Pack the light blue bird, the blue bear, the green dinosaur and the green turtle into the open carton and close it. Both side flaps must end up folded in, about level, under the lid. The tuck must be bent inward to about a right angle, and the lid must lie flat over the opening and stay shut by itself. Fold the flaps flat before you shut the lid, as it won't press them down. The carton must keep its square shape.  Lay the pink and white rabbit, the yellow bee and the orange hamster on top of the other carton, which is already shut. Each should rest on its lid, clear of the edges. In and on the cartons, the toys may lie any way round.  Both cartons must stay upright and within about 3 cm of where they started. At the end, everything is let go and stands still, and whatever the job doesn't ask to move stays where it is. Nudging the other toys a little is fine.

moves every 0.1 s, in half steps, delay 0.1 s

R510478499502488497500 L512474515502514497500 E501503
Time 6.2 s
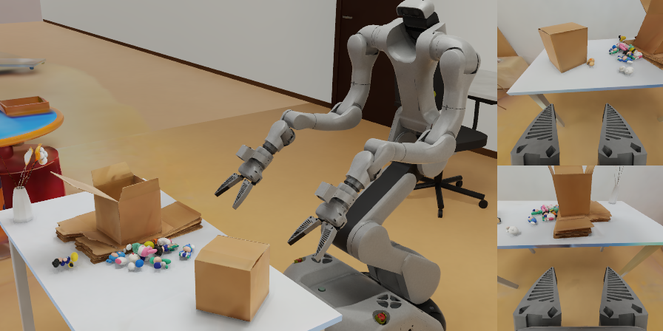C520 R481721752437567461446498584119e608658819 L543717646438565456446506584119e671656717 E500530

R519454500505476496500 L523448531504528493500
R526422505509462494500 L540424549504542486500
R532404509512454493500 L549410565505550482500
R532390521518454495500 L547402571504546479500
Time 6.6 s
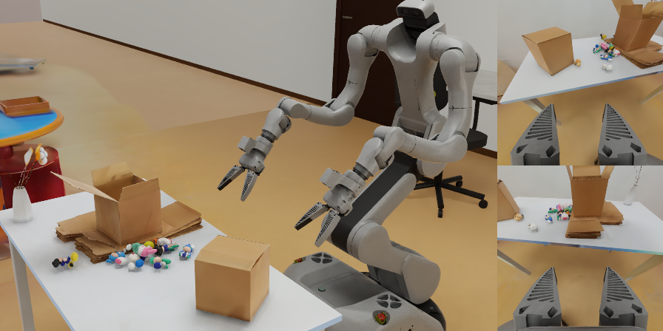C520 R487711751449571451430499572119e599657828 L547706656434570474467504594119e677652707 E500530

R536388526520456494500 L543402578504540479500
R535384534522460495500 L544412586500532474500e514308323
R528384549527466499500 L549406612500530467500e478294338
R541374565535468497500e322282621 L557404644501524458500e436294356
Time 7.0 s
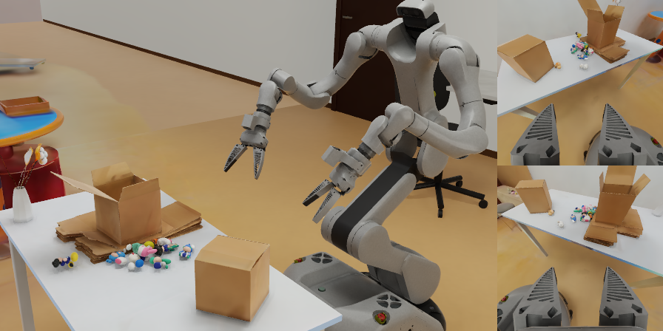C520 R495694753467577446414498550119e578648844 L549695669434574489487503599119e682639688 E500530

R548356588544468498500e327238605 L569404666501518451500e404256362
R549344615553476499500e345202585 L573410685498506444500e358158363
R543330640557486501500e373180563 L583418689497490438500e303080396
R528330649554498504500e410196547 L607438641491470432500e282046450
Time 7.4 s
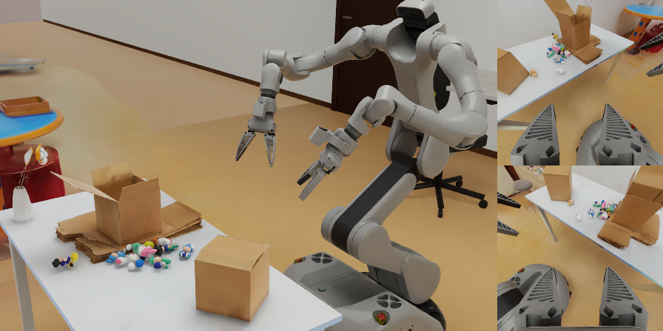C520 R508682754480587455404493528119e555621855 L542685700437578503507501600119e670619674 E500530

R524334651552506505500e441216533 L635468582487450425500e282058506
R511358631539512506500e466272530 L655498493481438426500e333114523
R499380609527514506500e485326531 L656516410472432429500e384172532
R488400578515514507500e497378527 L639520352467434441500e431236534
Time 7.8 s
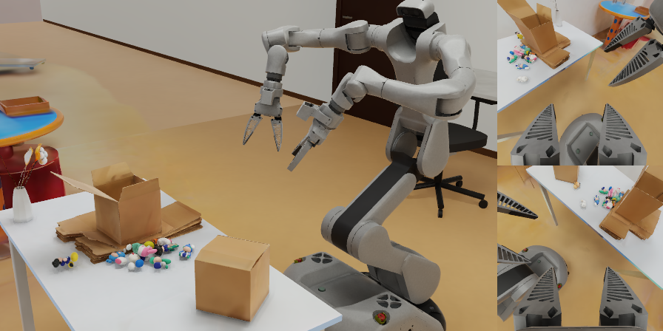C520 R514670766482595474403488522119e545594857 L542677735447584515517493598119e647589668 E500530

R477422535505510508500e502428518 L602506335467442459500e466304530
R477454499497504508500 L550482368474460481500e489374521
R493488496 L486458444487486501500
L492486495
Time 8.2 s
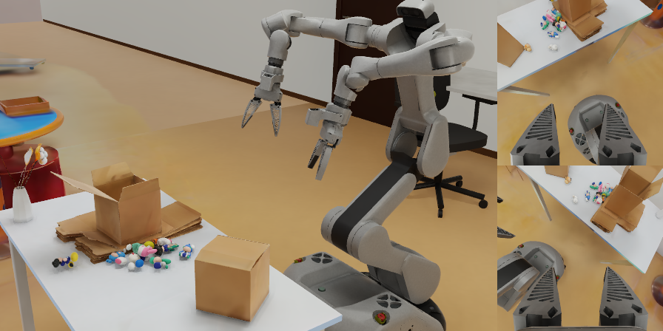C520 R512659774477595479405483527119e544581860 L557680716466594491491506599119e640561672 E500530

hold
hold
hold
hold
B505500501
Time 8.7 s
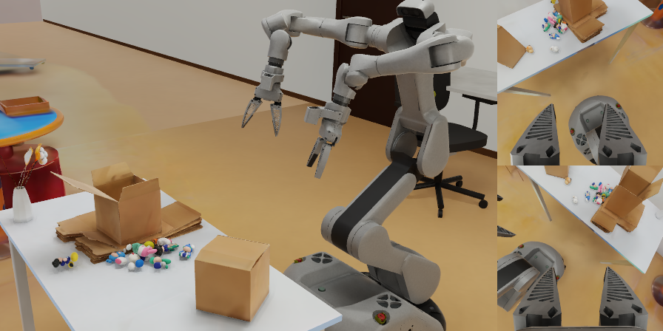C520 R512659774477595479405483527119e544581860 L557679716466594490490507599119e639560672 E500530

B510501501
B515501500
B519501500
B521502500
B521502500
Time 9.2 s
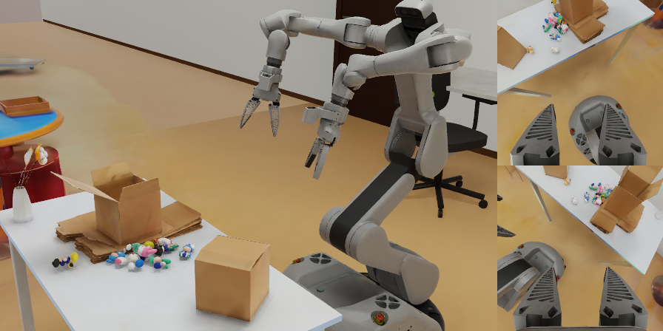C520 R510659772477595479405483527119e542581859 L555679714466594490490507599119e637560671 E500530

B521502500
B521503500
B521503500
B522503500
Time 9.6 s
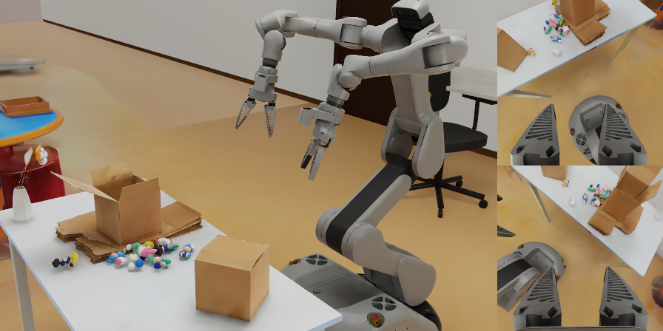C520 R506659770477595479405483527119e539581857 L551679712466594490490507599119e634560669 E500530

B522503500
B522503500
B522504500
B522504500
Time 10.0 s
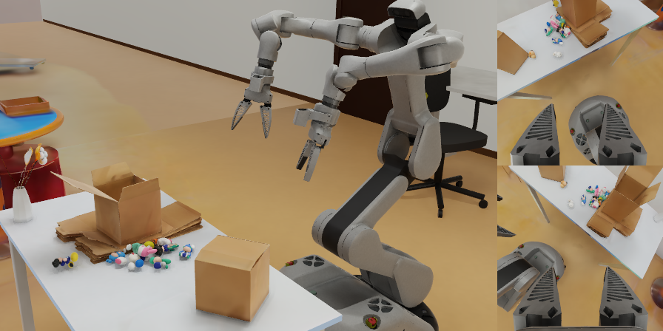C520 R502659767477595479405483527119e534581853 L547679709466594490490507599119e629560666 E500530

B522504500
B522504500
B522503500
B521503500
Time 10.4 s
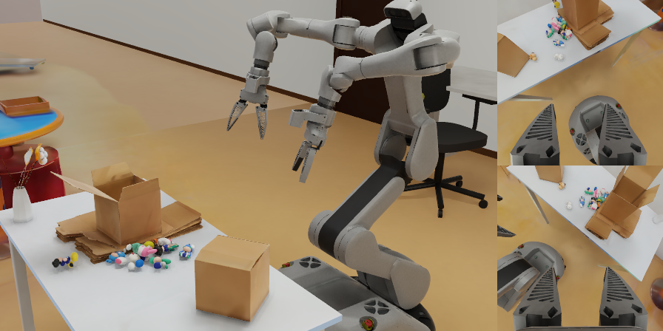C520 R498659764477595479405483527119e531581850 L543679706466594490490507599119e625560663 E500530

B521503500
B521503500
B521504500
B522504500
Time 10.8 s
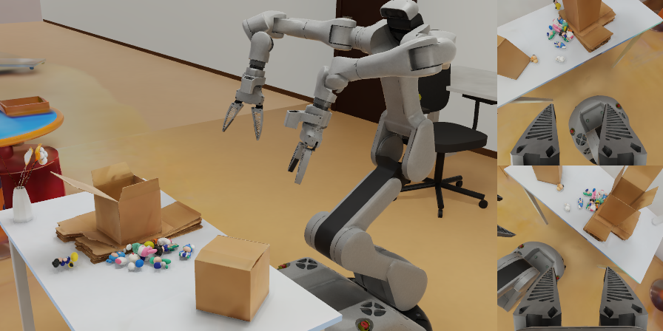C520 R494659761477595479405483527119e527581848 L539679703466594490490507599119e621560660 E500530

B522504500
B522504500
B522503500
B522503500
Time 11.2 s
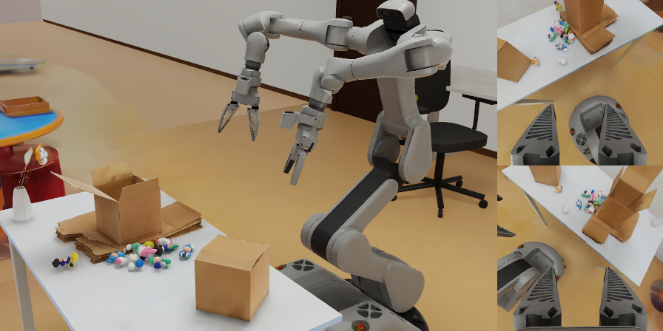C520 R490659758477595479405483527119e523581845 L535679700466594490490507599119e618560657 E500530

B522503500
B522503500
B522504500
B522504500
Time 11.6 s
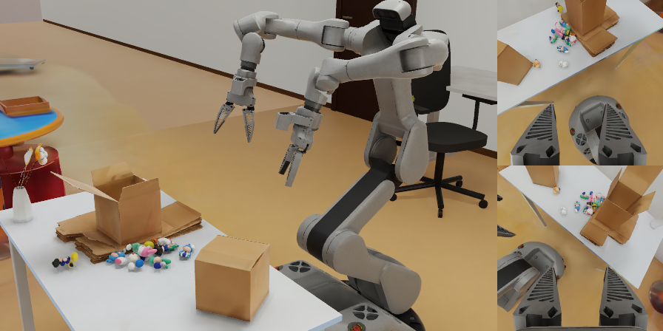C520 R486659755477595479405483527119e519581842 L531679697466594490490507599119e614560654 E500530

B521504500
B521503500
B521503500
B522503500
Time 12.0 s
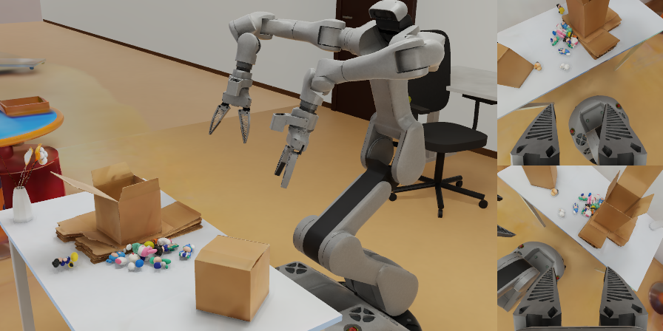C520 R482659752477595479405483527119e515581839 L527679694466594490490507599119e610560651 E500530

B522503500
B522504500
B522504500
B522504500
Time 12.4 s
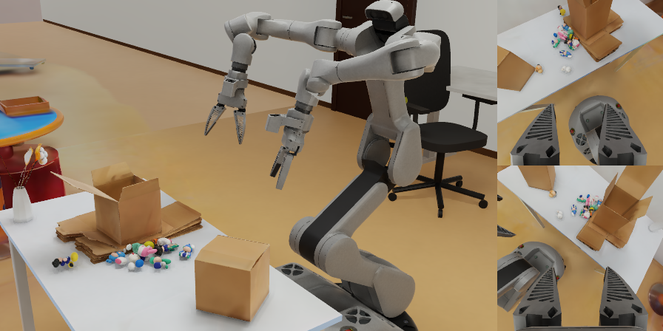C520 R479659749477595479405483527119e511581836 L523679691466594490490507599119e606560648 E500530

B522504500
B522503500
B521503500
B521503500
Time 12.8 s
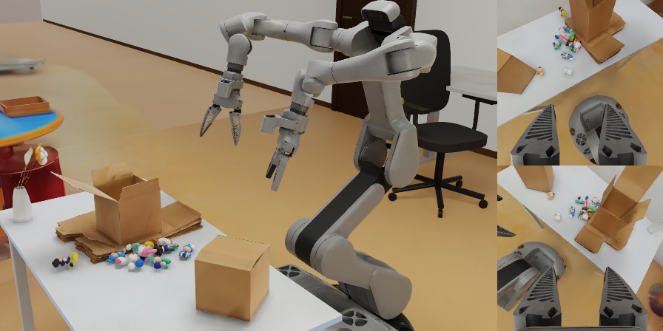C520 R475659746477595479405483527119e507581833 L519679688466594490490507599119e602560645 E500530

B521503500
B521504500
B522504500
B522504500
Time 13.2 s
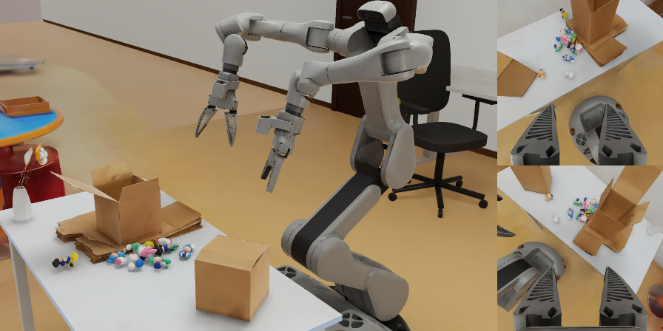C520 R471659744477595479405483527119e503581830 L516679686466594490490507599119e598560642 E500530

B522504500
B522503500
B522503500
B522503501
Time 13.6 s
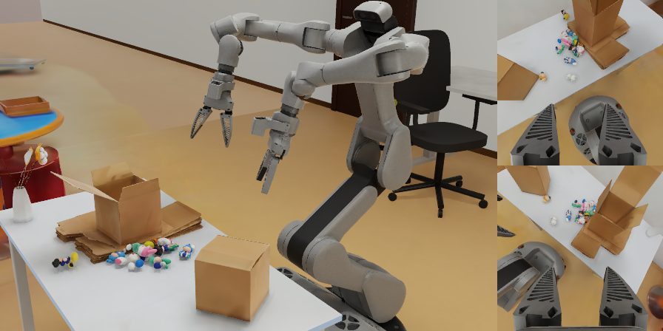C520 R467659741477595479405483527119e500581827 L512679683466594490490507599119e595560640 E500530

B522503500
B522504500
B522504500
B521504500
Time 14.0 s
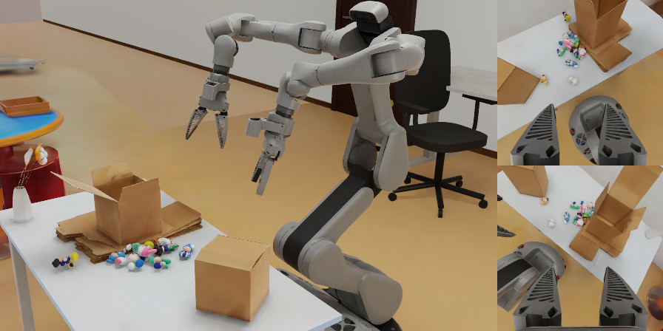C520 R463659738477595479405483527119e496581824 L508679680466594490490507599119e590560636 E500530

B521504500
B521503500
B522503500
B522503500
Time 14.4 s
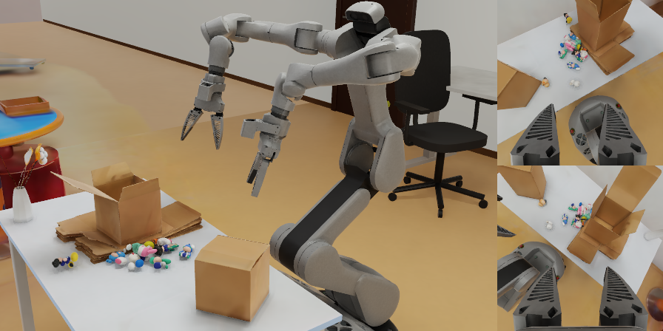C520 R459659735477595479405483527119e492581821 L504679677466594490490507599119e587560633 E500530

B522503500
B522504500
B522504500
B522504500
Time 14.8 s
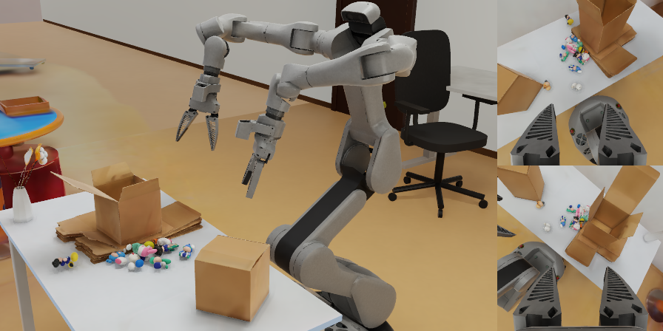C520 R455659732477595479405483527119e488581818 L500679674466594490490507599119e583560631 E500530

B522504500
B521503500
B521503500
B521503500
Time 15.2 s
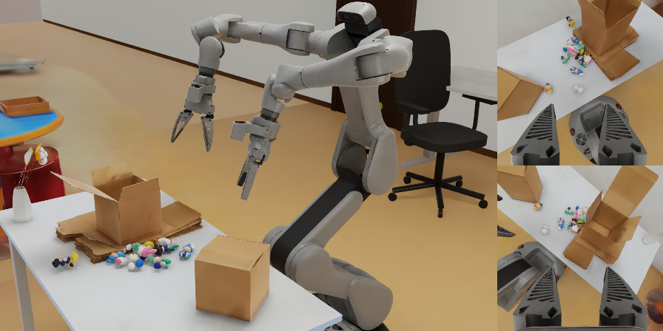C520 R451659729477595479405483527119e484581815 L496679671466594490490507599119e579560628 E500530

B522503500
B522504500
B522504500
B522504500
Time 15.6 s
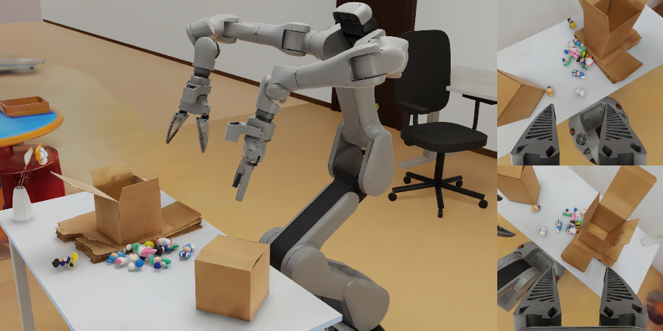C520 R447659726477595479405483527119e480581813 L492679668466594490490507599119e575560625 E500530

B522504500
B522503500
B522503500
B521503500
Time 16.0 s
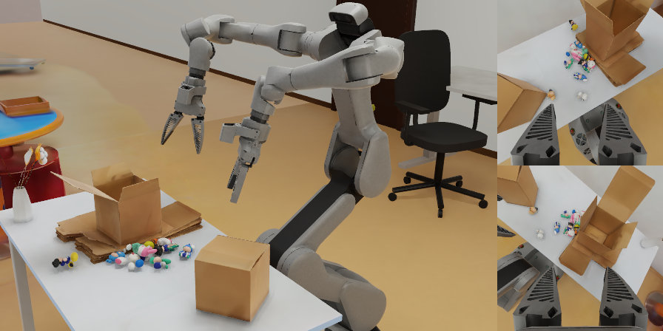C520 R443659723477595479405483527119e476581809 L488679665466594490490507599119e571560622 E500530

B521503500
B521504500
B522504500
B522504500
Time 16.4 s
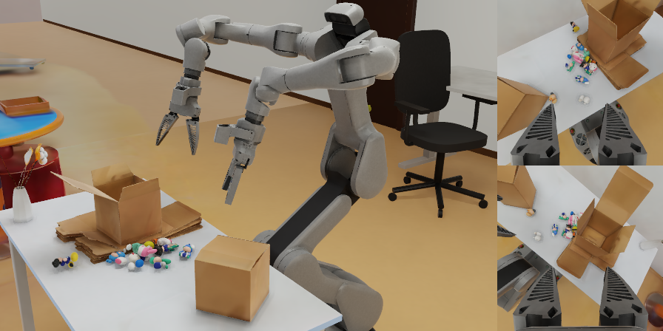C520 R440659720477595479405483527119e472581807 L484679662466594490490507599119e567560619 E500530

B522504500
B522503500
B522503500
B522503500
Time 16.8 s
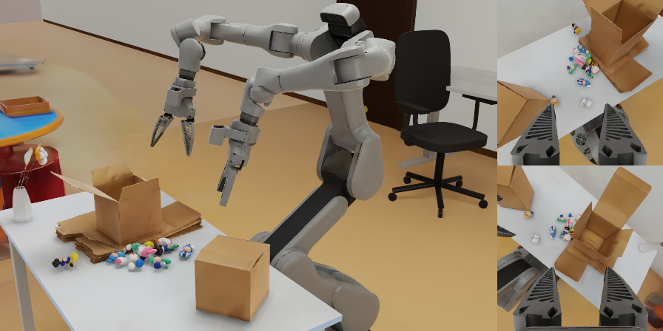C520 R436659717477595479405483527119e468581804 L480679659466594490490507599119e563560616 E500530

B522503500
B522504500
B521504500
B521504500
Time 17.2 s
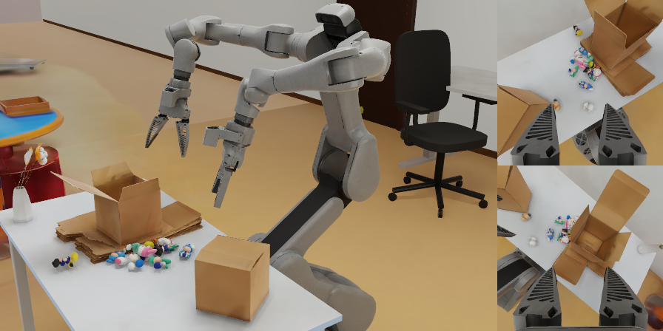C520 R432659714477595479405483527119e464581801 L476679656466594490490507599119e559560613 E500530

B521504500
B521503500
B522503500
B522503500
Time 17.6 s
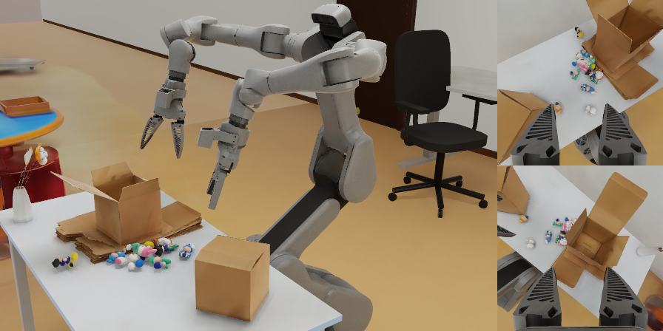C520 R428659711477595479405483527119e461581798 L473679653466594490490507599119e555560610 E500530

B522503500
B522504500
B522504500
B522504500
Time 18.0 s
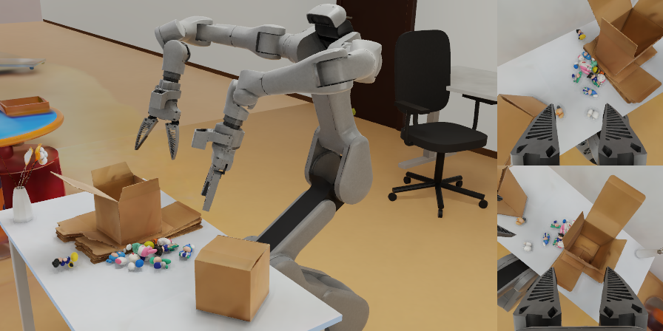C520 R424659709477595479405483527119e457581795 L469679651466594490490507599119e551560607 E500530

B522504500
B522503500
B521503500
B521503500
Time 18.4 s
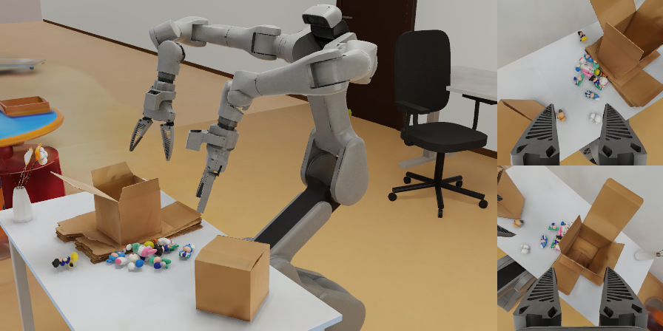C520 R420659705477595479405483527119e453581792 L465679648466594490490507599119e548560604 E500530

B521503500
B517503500
B512503500
B507503500
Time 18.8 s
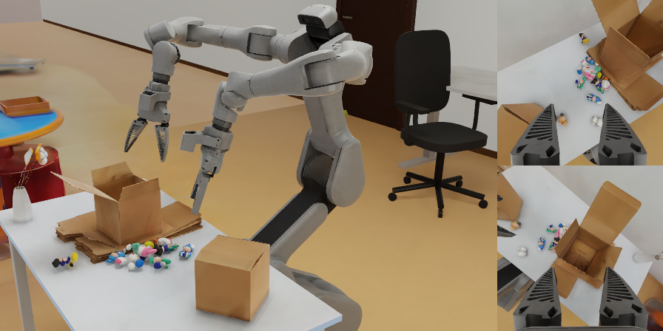C520 R417659703477595479405483527119e449581789 L461679645467594490490507599119e544560602 E500530

hold
hold
hold
hold
L483512501505488503460
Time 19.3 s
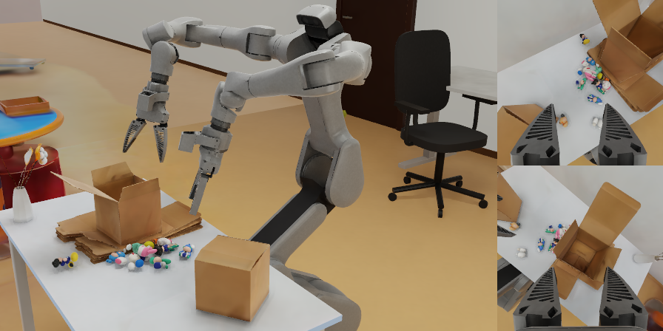C520 R416659702477595479405483527119e448581789 L461679644467594490490507599119e543561601 E500530

L467526503509476508460
L452542507517464511460
L440550509520456513472e465528513
L434556510522454514481e458528521
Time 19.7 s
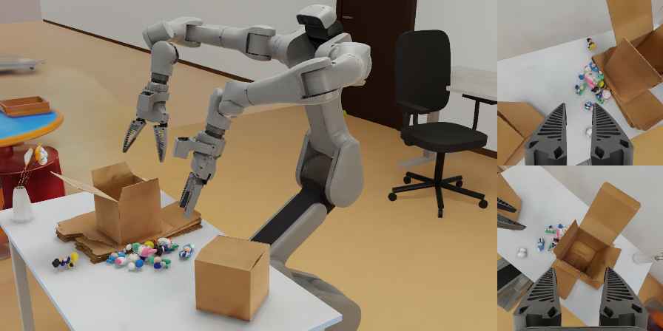C520 R416659702477595479405483527119e448581789 L453684645463592491471498596058e541566601 E500530

L429548511519454515500
L436554511520454513500
L441560517523454512500
L444560516523454512500e455552533
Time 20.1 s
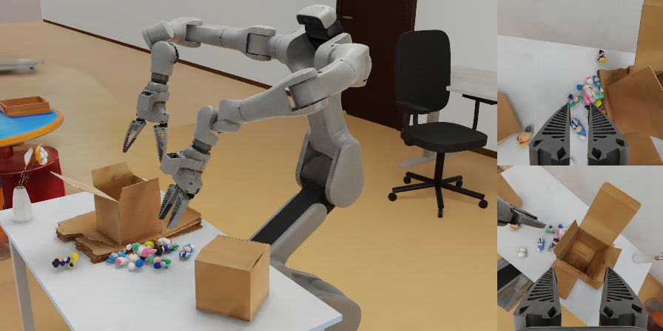C520 R416659702477595479405483527119e448581789 L439693645456589490443481580046e533574605 E500530

L447560516521456511500e453544539
L455536511513468509500
L472528510511480505500
L487518509506490502500
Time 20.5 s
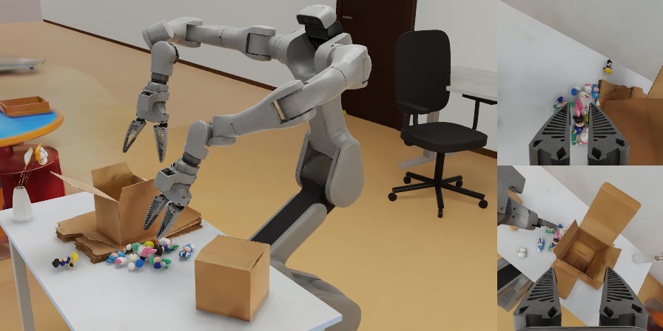C520 R416659702477595479405483527119e448581789 L429702647452587488426468559046e526582611 E500530

L500510504e493502507
L501504506
hold
hold
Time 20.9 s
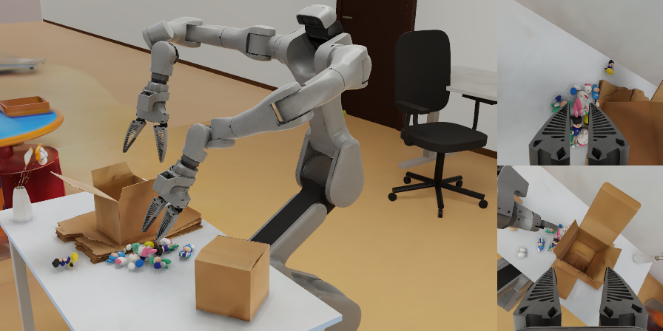C520 R416659702477595479405483527119e448581789 L428704647453587488424467556046e525584612 E500530

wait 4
L486522500
L474544500
L481548507
L490540508
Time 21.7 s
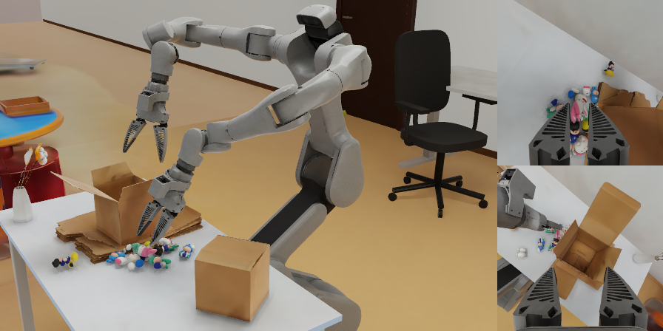C520 R416659702477595479405483527119e448581789 L424708646452587487424466556046e523586615 E500530

L494532506
L497530505
L497530505
L495532504
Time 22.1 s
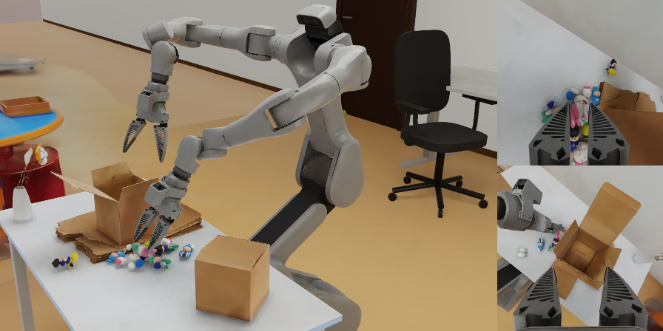C520 R416659702477595479405483527119e448581789 L421713646452587488424466556046e521589618 E500530

L495530504
L497530505
L500520507
L505514508
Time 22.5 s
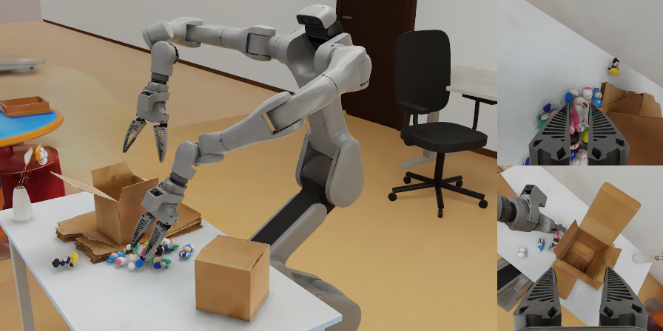C520 R416659702477595479405483527119e448581789 L419717646452587488424466556046e520592620 E500530

L506508506
L506508506
L506506506
L506506506
L505506503
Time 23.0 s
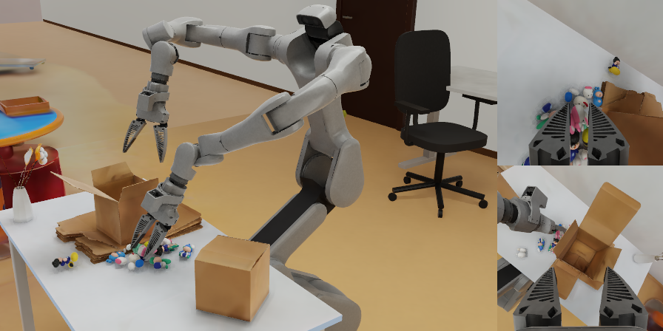C520 R416659702477595479405483527119e448581789 L419717646452587488424466556046e519592620 E500530

L503504502
hold
hold
hold
L502500501500500500464
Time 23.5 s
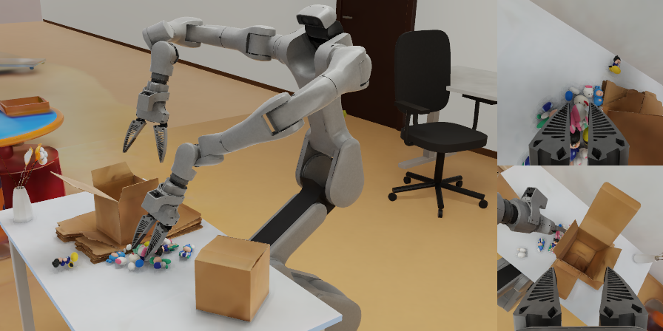C520 R416659702477595479405483527119e448581789 L420718646452587488424466556046e519593620 E500530

L500500500500500500464
L499500497499500502480
L499500497499500502480
L497500498499500502480
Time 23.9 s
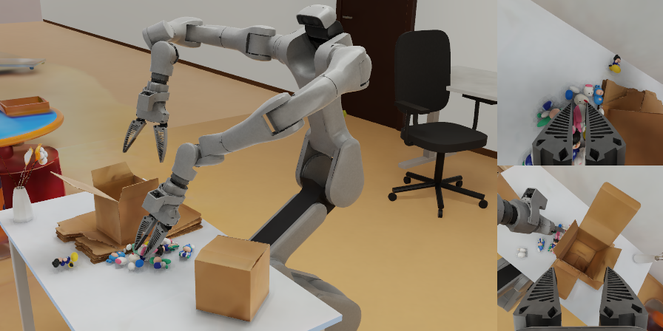C520 R416659702477595479405483527119e448581789 L420718647452587488425466556030e519593620 E500530

L497500498
hold
hold
hold
